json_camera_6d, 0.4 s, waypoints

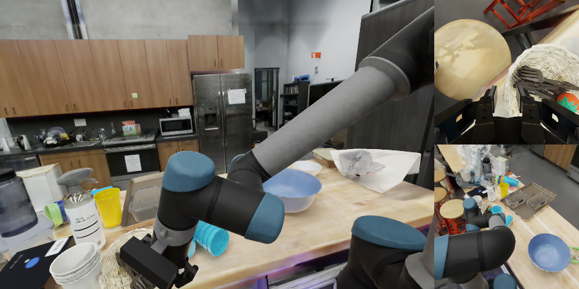R -120 292 377, -27 89 38, -88 -39 27, 28. Camera 435, -7 -97 -25
{"arm": {"position": [-0.120, 0.292, 0.377], "rotation": [-0.383, 0.260, -0.886, -0.883, -0.386, 0.268], "gripper": 0.028}}

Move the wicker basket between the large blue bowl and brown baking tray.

{"arm": {"position": [-0.126, 0.310, 0.386], "rotation": [-0.375, 0.258, -0.890, -0.886, -0.383, 0.262], "gripper": 0.028}}
